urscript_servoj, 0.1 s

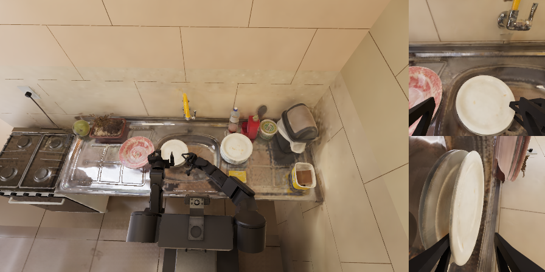R joints -34 6 59 -57 64 -4 -18, 498 121 -1, 46 86 -23, 7 22 97, 49. L joints 3 -6 2 121 6 1 -55, 441 226 173, 93 -1 -37, -1 -100 -1, 99. Camera -90 -38 1305, 50 2 -87, 2 -100 -1
servoj([-0.5847, 0.0962, 1.0343, -0.9945, 1.1131, -0.0737, -0.3105]) # right
rq_move(129) # right
servoj([0.0467, -0.1034, 0.0312, 2.1038, 0.0984, 0.0201, -0.9558]) # left
rq_move(2) # left

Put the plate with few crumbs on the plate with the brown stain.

servoj([-0.5828, 0.1045, 1.0368, -0.9886, 1.1110, -0.0656, -0.3082]) # right
rq_move(128) # right
